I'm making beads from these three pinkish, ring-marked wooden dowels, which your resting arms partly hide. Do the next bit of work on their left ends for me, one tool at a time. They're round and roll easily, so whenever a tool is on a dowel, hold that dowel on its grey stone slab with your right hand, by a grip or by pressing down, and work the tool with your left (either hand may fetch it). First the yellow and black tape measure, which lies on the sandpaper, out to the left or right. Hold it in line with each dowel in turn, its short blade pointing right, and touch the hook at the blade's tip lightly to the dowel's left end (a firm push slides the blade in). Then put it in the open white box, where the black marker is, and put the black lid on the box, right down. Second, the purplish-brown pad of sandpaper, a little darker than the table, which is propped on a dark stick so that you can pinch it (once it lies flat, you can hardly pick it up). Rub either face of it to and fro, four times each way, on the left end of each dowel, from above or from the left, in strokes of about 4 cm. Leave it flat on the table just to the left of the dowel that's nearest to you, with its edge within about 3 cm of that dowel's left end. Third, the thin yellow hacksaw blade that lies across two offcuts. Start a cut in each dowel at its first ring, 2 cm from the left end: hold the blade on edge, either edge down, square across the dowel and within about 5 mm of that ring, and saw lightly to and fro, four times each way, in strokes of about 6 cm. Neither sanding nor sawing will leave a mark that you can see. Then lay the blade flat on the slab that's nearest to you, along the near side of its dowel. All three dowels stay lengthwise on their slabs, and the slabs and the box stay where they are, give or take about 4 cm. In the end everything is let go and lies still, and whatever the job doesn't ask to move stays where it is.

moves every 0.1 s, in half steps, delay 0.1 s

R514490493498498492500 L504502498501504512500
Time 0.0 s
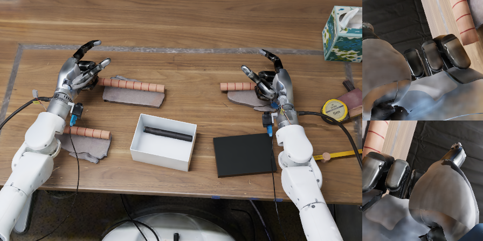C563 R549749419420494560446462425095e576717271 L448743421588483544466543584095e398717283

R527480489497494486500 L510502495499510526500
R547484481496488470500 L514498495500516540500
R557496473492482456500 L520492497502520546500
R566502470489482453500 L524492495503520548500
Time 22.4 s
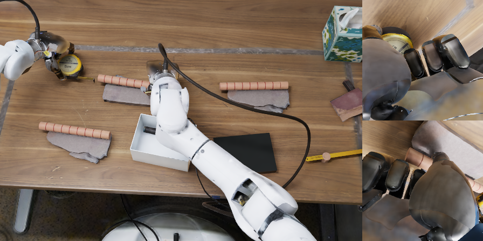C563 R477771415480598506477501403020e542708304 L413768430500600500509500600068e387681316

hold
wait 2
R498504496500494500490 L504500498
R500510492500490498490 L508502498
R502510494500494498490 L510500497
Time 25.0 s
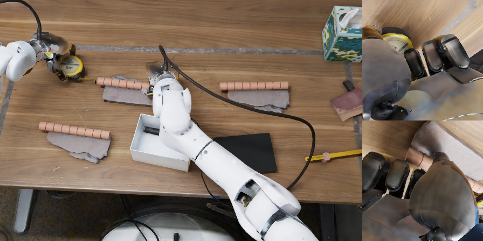C563 R477772414480598505481501402020e543708304 L414769430500600499509501600068e387681316

hold
hold
hold
R502500500500500500532 L500478500
R500500500500500500532 L500458498
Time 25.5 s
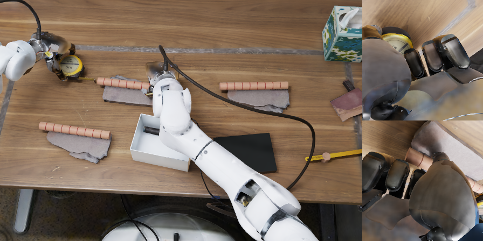C563 R477772414480598505481502402027e543708304 L414768429500600499509501600068e386680314

R500472500498500500519 L477450483
R496446496 L456454464
R469432478 L439476447
R439432455506502502500 L441490441
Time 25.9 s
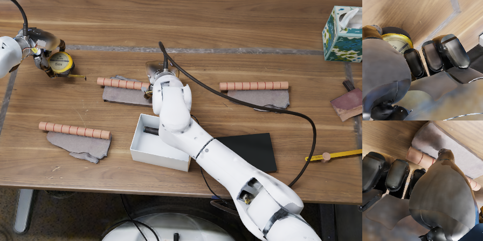C563 R477765412481598503480499402046e543708304 L405759424500600500508500600068e378676308

R414460427 L445498439
R411480419502502500500 L443498439
R413492417 L439502439500504500490
R413496419 L439504439
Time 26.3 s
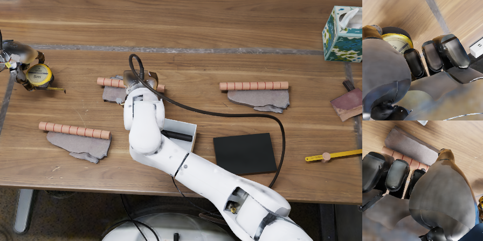C563 R459760395480598504479500402046e536710301 L392758412500600500510500600068e369671297

R418504420502502500500 L437508439
R420508420 L437510439
R436522435502502500500 L439516439
R453532452e447516449 L437520439
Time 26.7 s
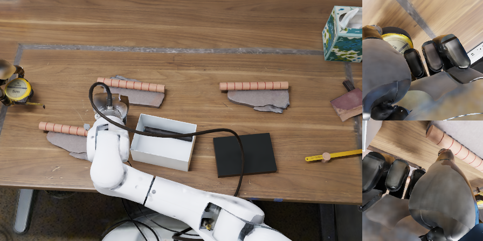C563 R442762379479598504478500402046e525711295 L379759401500600501510499599068e364667289

R483540477e465516452 L458536456
R498544492 L473550473
R510532507 L491546484
R504516508 L493536490
